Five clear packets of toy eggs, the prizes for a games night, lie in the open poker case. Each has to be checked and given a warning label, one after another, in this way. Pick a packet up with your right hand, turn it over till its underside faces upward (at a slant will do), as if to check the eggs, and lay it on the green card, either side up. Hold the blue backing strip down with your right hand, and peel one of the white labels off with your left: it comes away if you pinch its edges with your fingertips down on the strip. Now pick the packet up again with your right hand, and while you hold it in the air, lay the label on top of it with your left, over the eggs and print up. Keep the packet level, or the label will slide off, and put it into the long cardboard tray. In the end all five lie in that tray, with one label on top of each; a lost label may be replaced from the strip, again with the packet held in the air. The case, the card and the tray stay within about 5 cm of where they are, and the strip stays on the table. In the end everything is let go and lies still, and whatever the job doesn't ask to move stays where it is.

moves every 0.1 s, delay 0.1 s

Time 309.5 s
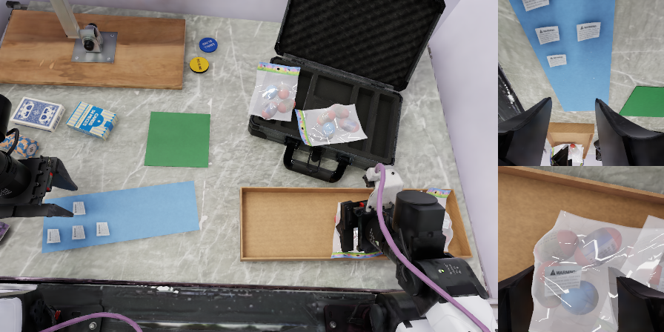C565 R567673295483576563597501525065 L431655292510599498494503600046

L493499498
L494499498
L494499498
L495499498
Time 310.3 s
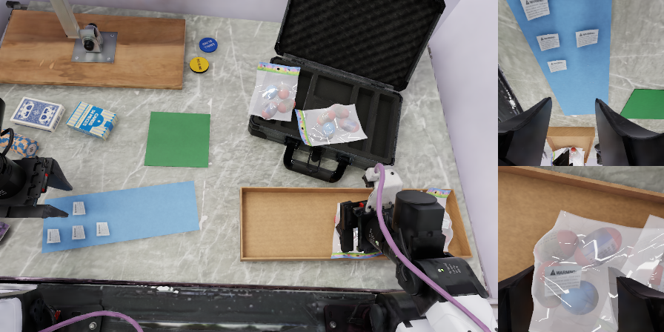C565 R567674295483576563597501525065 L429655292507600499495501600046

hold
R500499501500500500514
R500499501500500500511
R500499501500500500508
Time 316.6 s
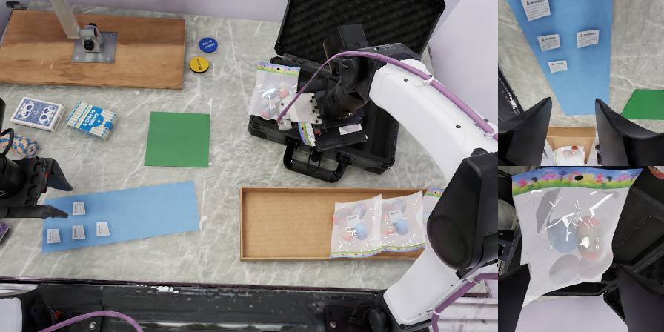C565 R558659346498598521472479594087 L429655292507600499495502600046

R504520511501498502500
R502514507
R500510504
R500508502
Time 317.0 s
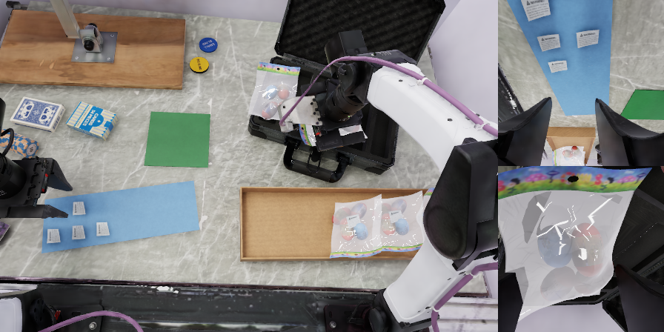C565 R560663348498598522471479593087 L429655292507600499495502600046

R500507501
R500508501
R500507500499500502494
R500506499499500502494
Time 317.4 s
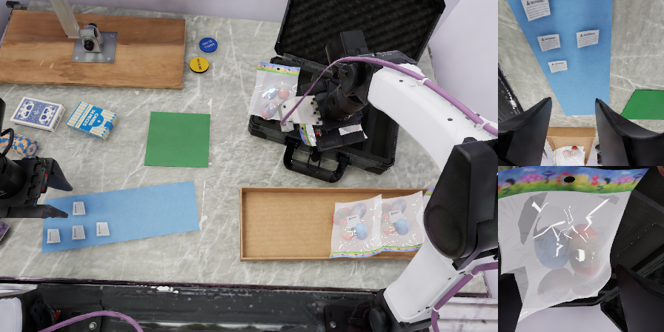C565 R560663349496597522471478593086 L429655292507600499495502600046

R500504499499500501488
R500502499500500501488
R499502500500500501488
R500502497499500500488
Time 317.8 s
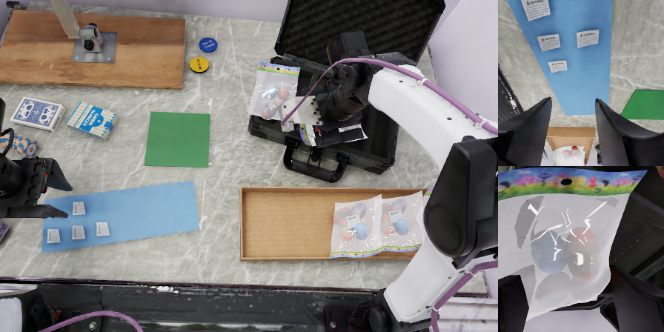C565 R560664350495597523471477593073 L429655292507600499495502600046

R500502497499500500488
R500502497499500500488
R500502497499500500488
R500501497499500500494
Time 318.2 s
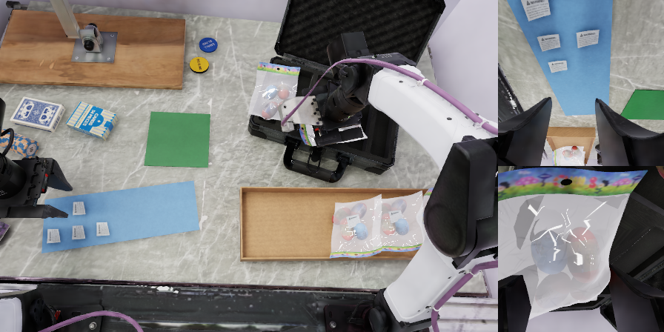C565 R560664350495597523471477593069 L429655292507600499495502600046

R500501497499500500494
R500496497499500500494
R500490497499500500504
R500479497
R500468497
R500456498
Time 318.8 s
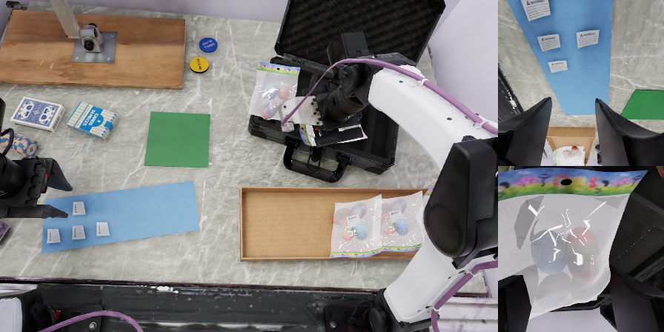C565 R560664349495597522471477593069 L429655292507600499495502600046

R501447500
R501441504
R501440504504501500500
R502452502503501499500
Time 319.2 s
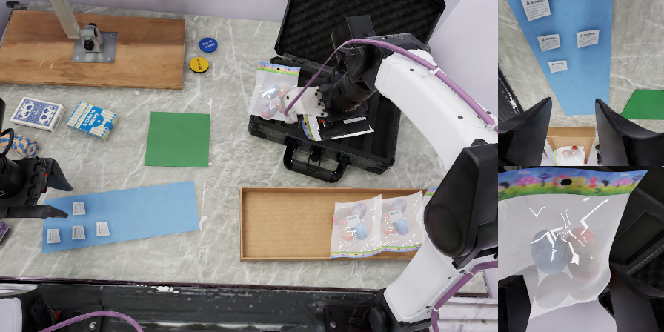C565 R559655349495598519470480593069 L429655292507600499495502600046

R502465500503501499500
R503476499
R502480501503501499500
R501479504505501500500
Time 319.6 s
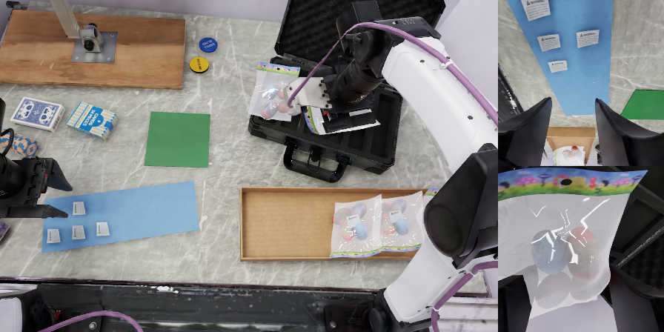C565 R559650348495598518470482594069 L429655292507600499495502600046

R501479506505501500500
R501480506505501500500
R501483505505500500500
R502489502503500499500
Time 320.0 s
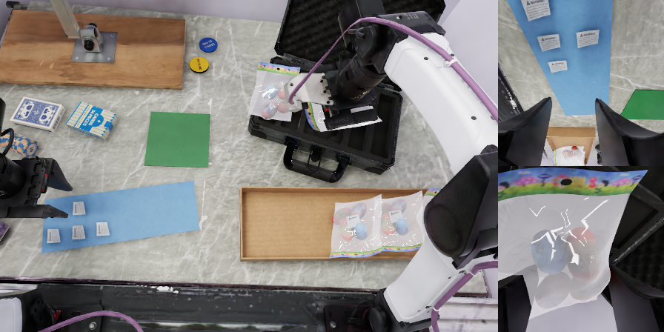C565 R559647349495598519470480593069 L429655292507600499495502600046

R502494500
R502496500
R501498501
hold
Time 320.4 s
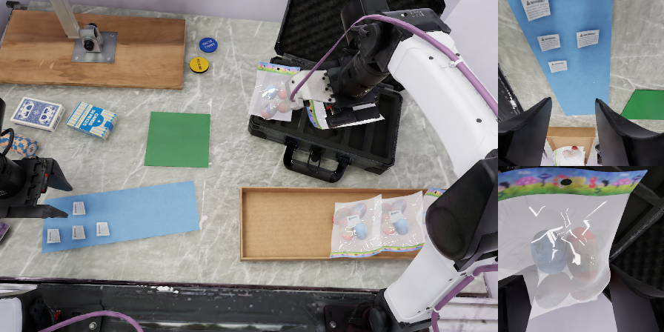C565 R560645349495598521470479593069 L429655292507600499495502600046

hold
hold
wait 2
R499493496506499503500
R499486492512499505500
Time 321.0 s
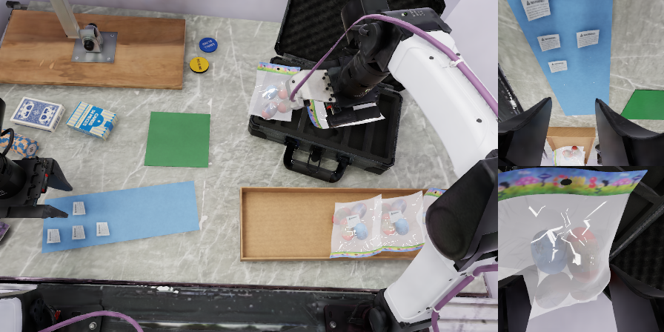C565 R560645349495598521470478593069 L429655292507600499495502600046

R498478486519497507500
R497475485524496508500
R494475489526495510500
R492477494527494511500
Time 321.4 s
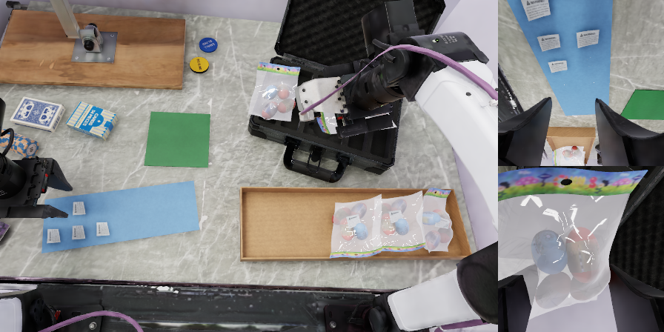C565 R561636342491592538471461588069 L429655292507600499495502600046

R490478497528493511500
R489478497528493511500
R489476497529492511500
R489473498529492511500
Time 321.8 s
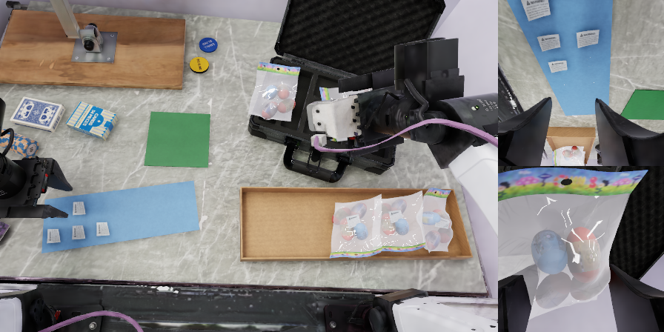C565 R561627335482578560473438573069 L429655292507600499495502600046

R488471498530492511500
R488470498530492511500
R488469498530493511500
R489468497530492511500
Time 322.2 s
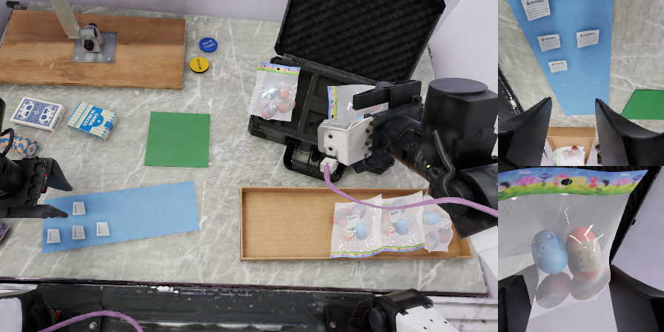C565 R560618329472557577476418552069 L429655292507600499495502600046

R489466497531493511500
R490465495531492511500
R490464494531493510500
R490462493531493510500
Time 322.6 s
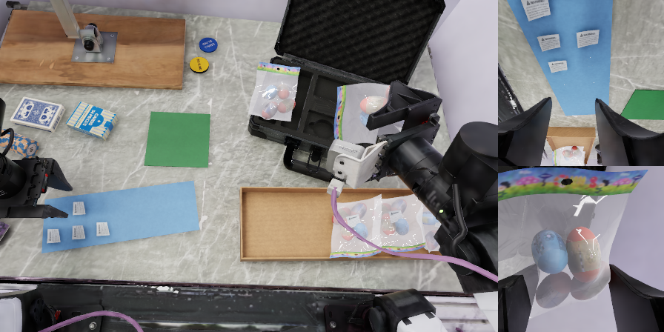C565 R559609324464532588482405527069 L429655292507600499495502600046

R491461493531493510500
R491461491531493511500
R491460490532493511500
R492459487532493511500
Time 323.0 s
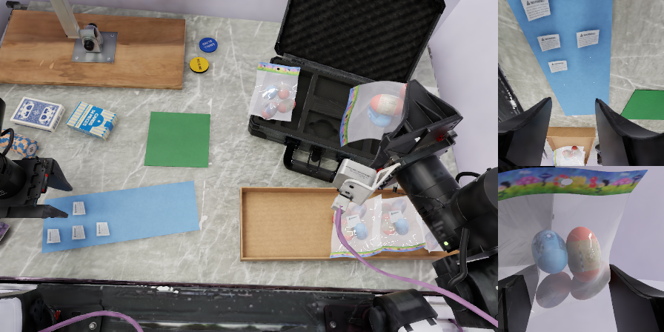C565 R558599319458504591489401499069 L429655292507600499495502600046

R493457485532493512500
R494457484532493512500
R495458482532493512500
R495458480533493512500
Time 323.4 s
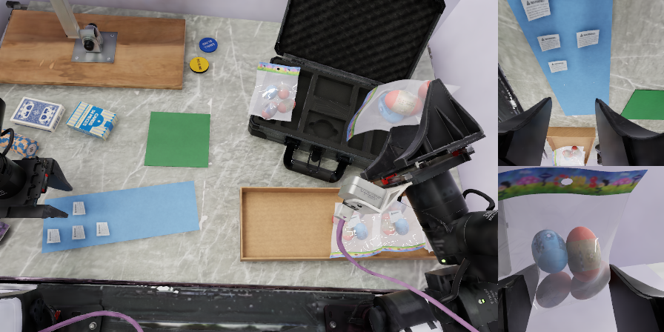C565 R558588314455475586498404471069 L429655292507600499495502600046

R496457476533493512500
R496457474534492512500
R496459474533492512500
R497461473533492512500
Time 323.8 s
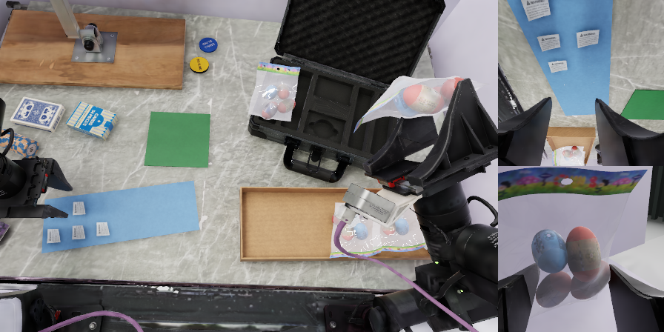C565 R557577309455448573508416446069 L429655292507600499495502600046

R497465472531492512500
R499467469530493511500
R500477474523495509500
R502487479515496506500
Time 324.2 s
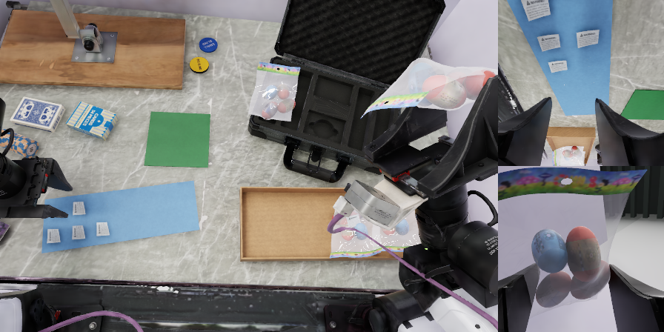C565 R556566304457428554518434427069 L429655292507600499495502600046

R502496486509497504500
R501502494504498502500
R499507500
R498509502
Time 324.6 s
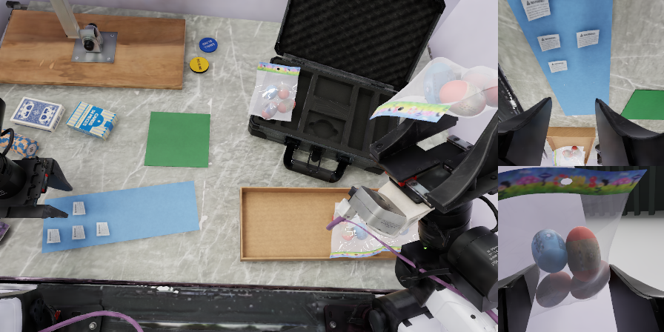C565 R556562299459421546522443421069 L429655292507600499495502600046

R498509503
R498508504
R498506504
R499503502
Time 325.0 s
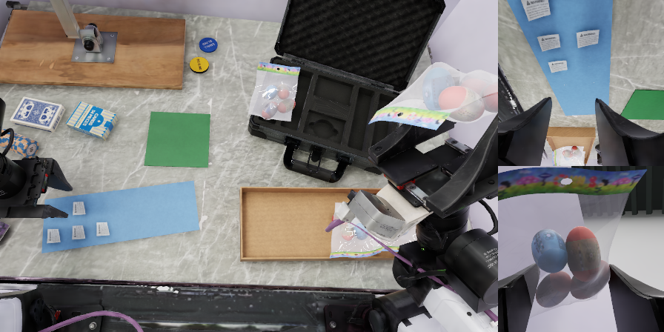C565 R556564299458421545523443421069 L429655292507600499495502600046

hold
hold
hold
R495505503496500501500
R490511506492500501500
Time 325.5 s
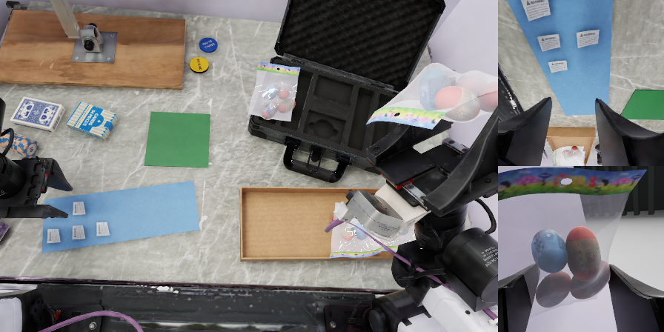C565 R556564299458421545523443421069 L429655292507600499495502600046

R482522512483500501500
R479532521475503501500
R477538525471506501500
R477544531467508499500
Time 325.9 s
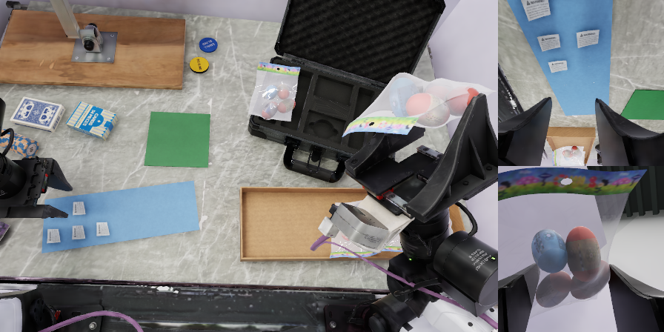C565 R549568299456425550532435431069 L429655292507600499495502600046

R477548533466510498500
R477549534465510497500
R478545531467509497500
R479538527469509498500
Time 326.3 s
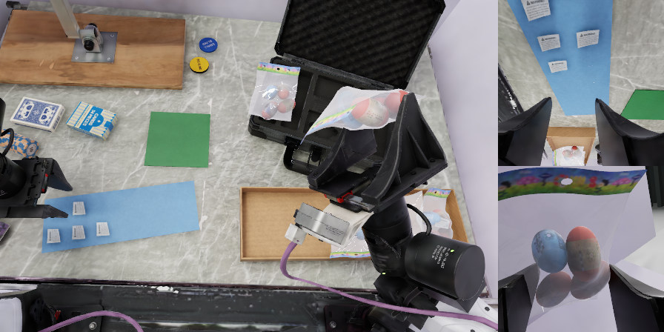C565 R539582306455445571531417455069 L429655292507600499495502600046

R481530524471507502500
R480527521471506504500
R489516515480505504500
R487516513480504505500
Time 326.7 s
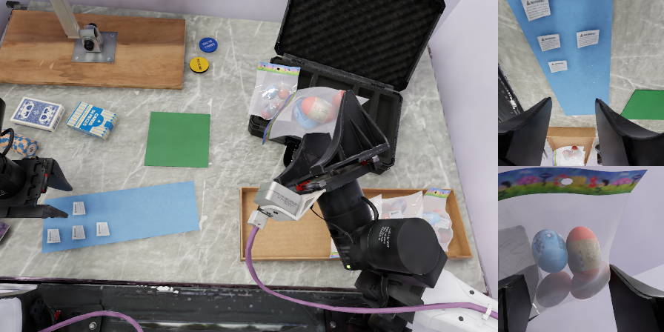C565 R530596313457471585526405481069 L429655292507600499495502600046

R484519513478503505500
R475523515474502506500
R472526516472501506500
R472530515471501505500
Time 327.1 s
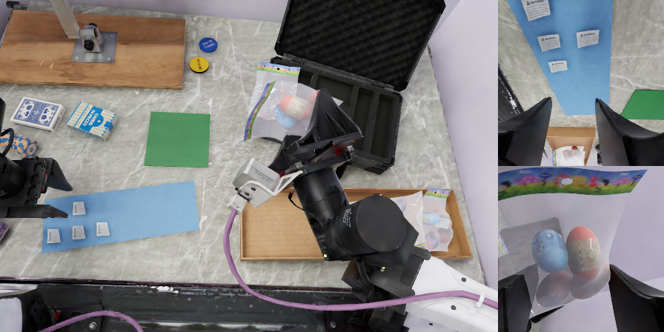C565 R524604317459490591528404501069 L429655292507600499495502600046

R472532514471501505500
R471533514470501505500
R471533513470501505500
R480521509478500505500
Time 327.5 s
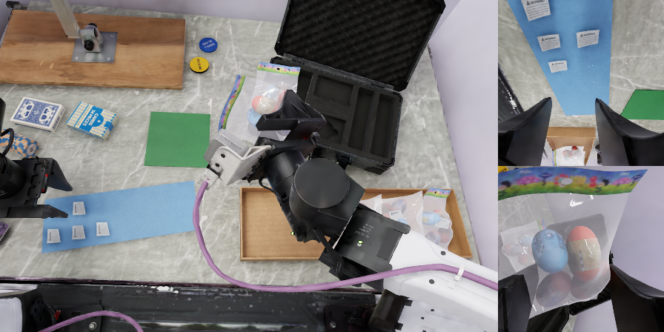C565 R515615322460515591530409528069 L429655292507600499495502600046

R480521508478500505500
R479522510477500505500
R471523514474500506500
R468527514472500506500
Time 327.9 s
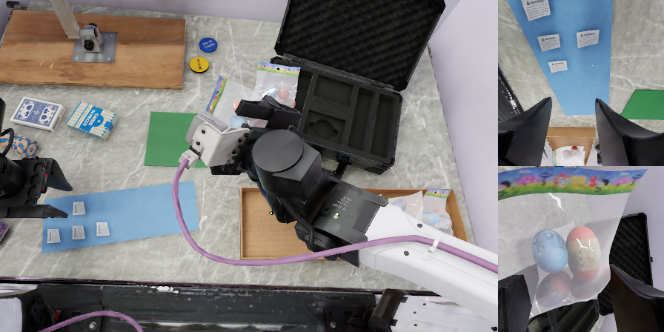C565 R508624325460535585532418548069 L429655292507600499495502600046

R469530512471499505500
R469530510470499505500
R469530510470499505500
R469529509470499505500
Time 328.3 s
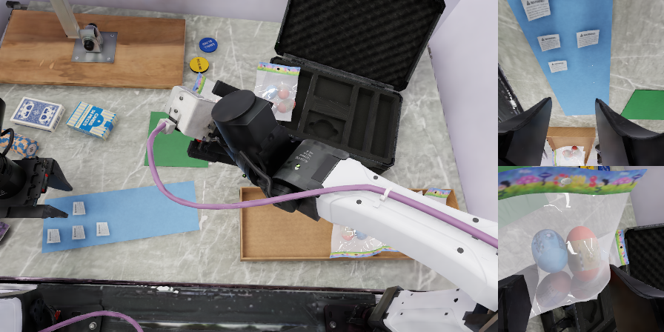C565 R499635331459556572534436569069 L429655292507600499495502600046

R478519504478499505500
R478518503478499504500
R477519504476499504500
R469521510474499505500
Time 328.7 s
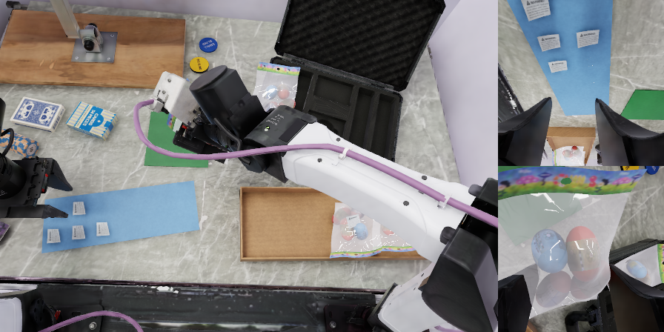C565 R492645333458571557536455582069 L429655292507600499495502600046

R469527511471499505500
R472531507469499504500
R471530504468498503500
R472527502470498504500
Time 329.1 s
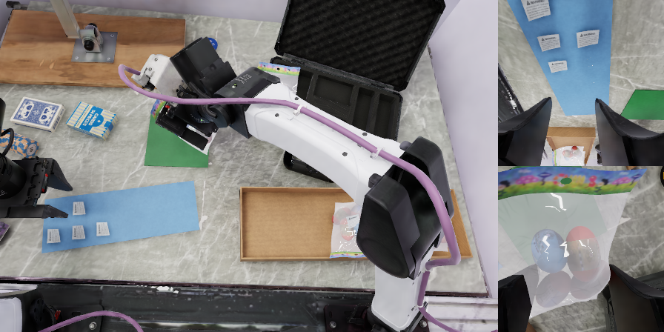C565 R482655340456581538538478590069 L429655292507600499495502600046

R477525499472498503500
R486518493477498502500
R492515491481498501500
R496511490485498501500
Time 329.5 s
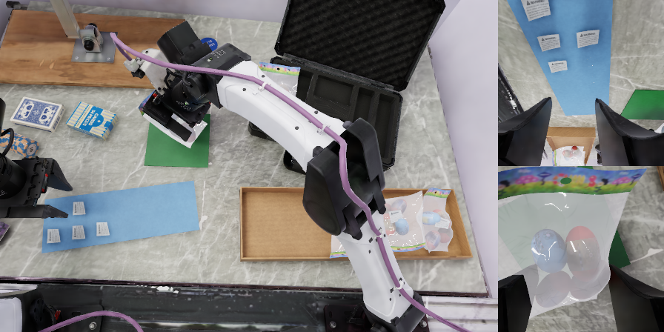C565 R474665343453586519538500593069 L429655292507600499495502600046

R496508492489499502500
R497504494492499502500
R499503495494499502500
R499501498496499502500
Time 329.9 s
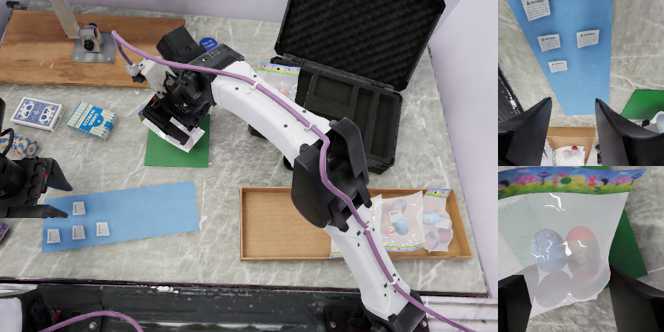C565 R473670341454588511538508592069 L429655292507600499495502600046

R499501499497499502500
R499503500498499502500
R499506500
R499508500
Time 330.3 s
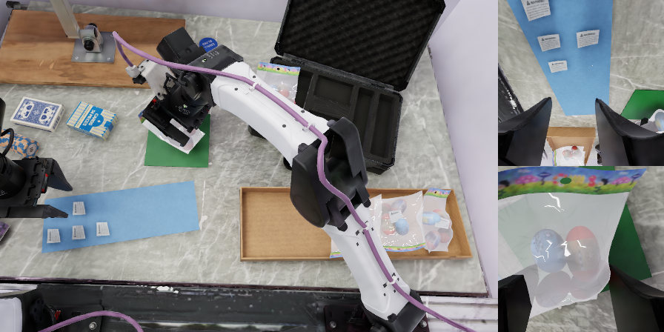C565 R473671341453588510538510592069 L429655292507600499495502600046

R499509499
R499506499
R499502500
R498500501498499502500
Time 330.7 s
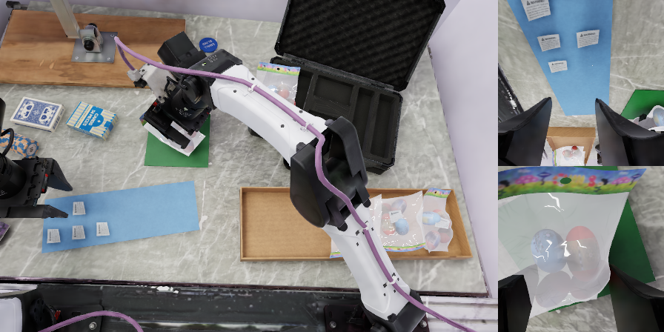C565 R473673341454588509538510592069 L429655292507600499495502600046

hold
hold
R499498501
R499495501
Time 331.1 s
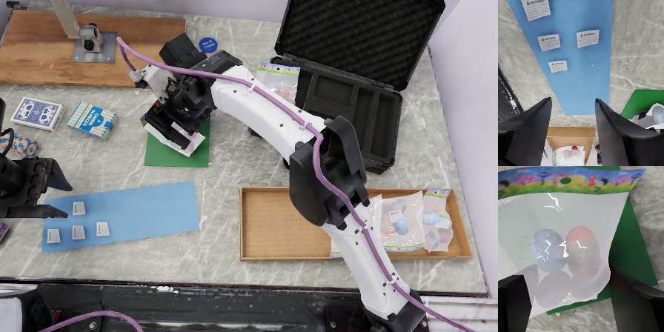C565 R473675341453588508537512592069 L429655292507600499495502600046

R499495500
R500496499
R501498499
R501499499
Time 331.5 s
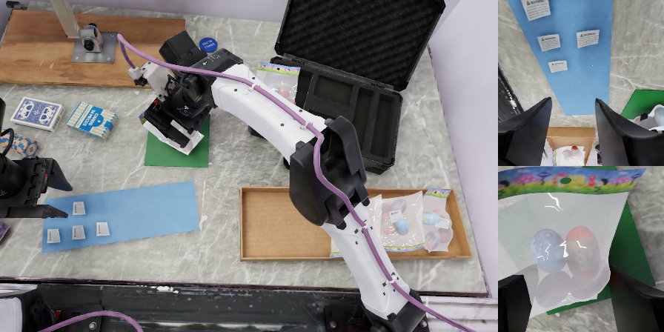C565 R472674341452587508537512592069 L429655292507600499495502600046

hold
hold
R501502499
R501502499
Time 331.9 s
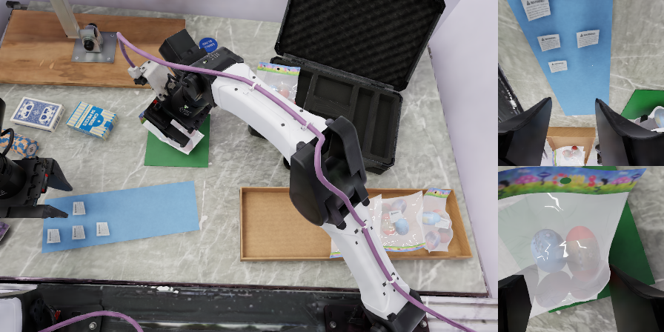C565 R472673341452587508537512592069 L429655292507600499495502600046

R501502499500500500519 L503504498
R501502499500500500519 L505509497
R501494500501500501515 L508513495500499500500
R502487501 L510517495
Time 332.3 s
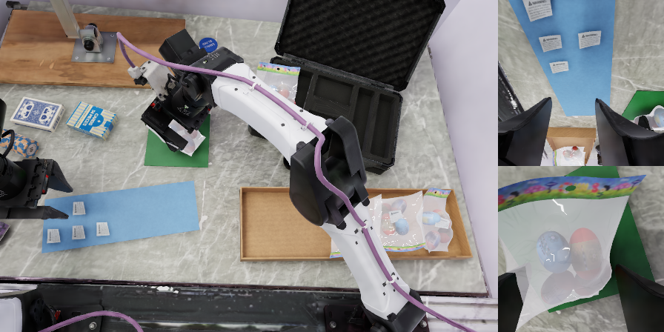C565 R472673341452587508537512592086 L429656291508600497495503600046

R504472502502500502500 L512516497502498500500
R505457503503500504500 L511515499504498500500
R502444497505499506494 L510514501504498500500
R497433492507498508494 L510513502505498501500
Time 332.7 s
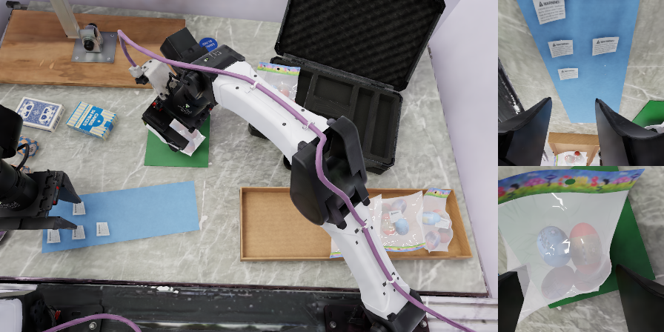C565 R473671341452588507537513592086 L431662288508600495493506600046

R495435488507497508488 L509511503504498501500
R492438480507497509488 L508510502504498501500
R488448470506495509488 L507509503504498500500
R485455462505495508488 L508510501504498500500
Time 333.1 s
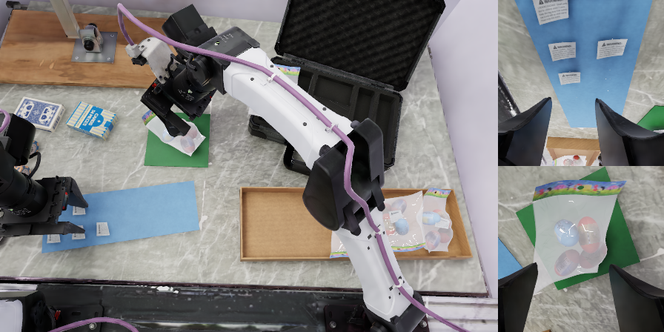C565 R473657340447584511536510593072 L434665287507600496492505600046

R478462458506494510488 L507509501504499500500
R474465459507495512488 L507508502504499500500
R474470459507496513492 L506507503504499500500
R473477461508497514495 L505506503503499500500
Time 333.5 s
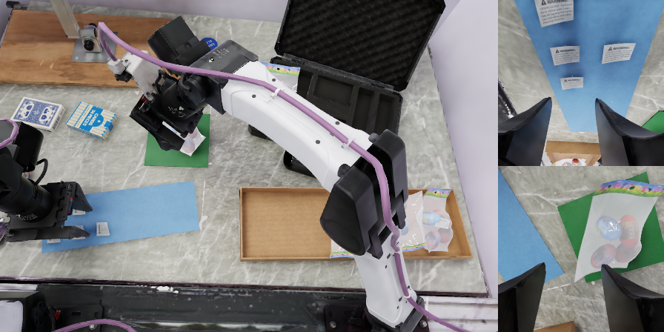C565 R469651326443582509529510595056 L435668286507600496491504599046

R472483462508498515500 L504506502
R472488463509498515500 L504505502
R472494467509499515500 L504505502
R472498472510499516500 L504505502
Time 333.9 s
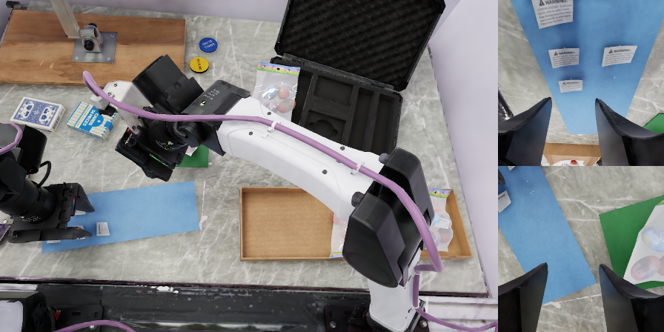C565 R464653311437577506522510597053 L435669286507600497490504599046

R474501475510500516500 L503505502
R475505479510500516500 L503505501
R475507482511500517500 L503506501
R475506485511500517500 L503506501
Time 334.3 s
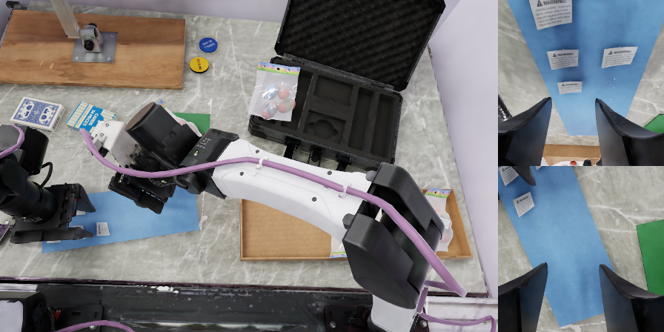C565 R459662300432573506517508598053 L436670287507600498490503599046

R477505488510500517500 L503507501
R477503490510500517500 L503507501
R480496497508501515500 L503506501
R485500499507502512500 L503507501
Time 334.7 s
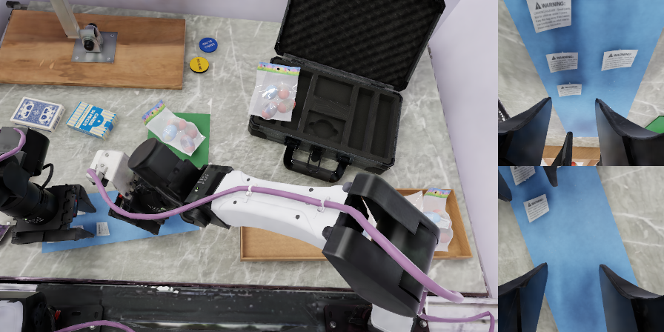C565 R456670294426567507513504599053 L436671287507600498490502599046

R488504500505502510500 L503508500
R493512500504503507500 L503507500
R496518498503503505500 L503506500
R498517499503503504500 L503504501
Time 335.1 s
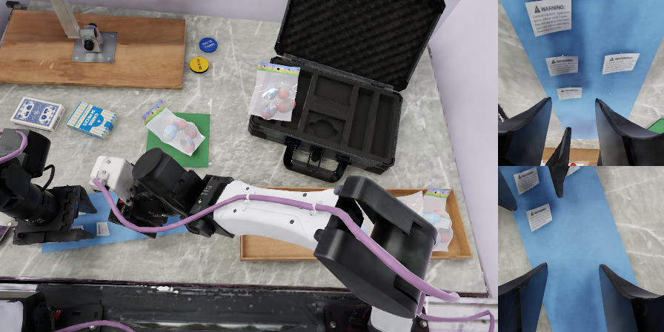C565 R454672294422562509512502599053 L436672287507600498490503599046

R497510500503503504500 L503504501
R497506501503502504500 L503504500
R496505501502502504500 L503504500
R499509500502502503500 L503503500
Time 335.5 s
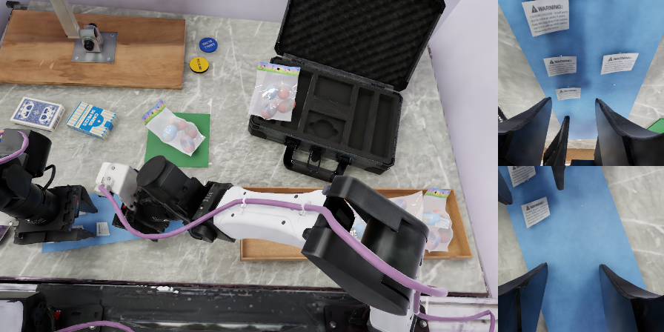C565 R454675293421560509513501599053 L436672287507600499490502599046

R500512500501502502500 L501502501
R501513499
R502514499
R503514499
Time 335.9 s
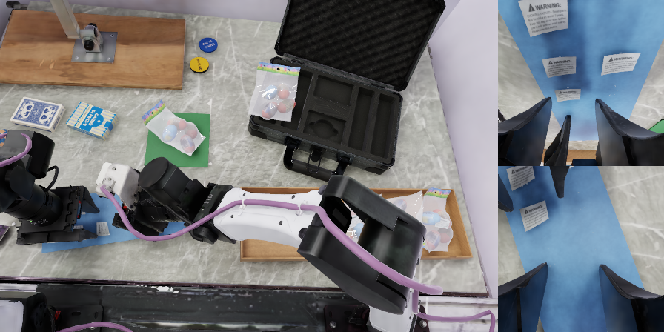C565 R453676294419558510513500599053 L436673287507600499490502600046

R504514498
R504514498
R505514498
R505514498500502498500
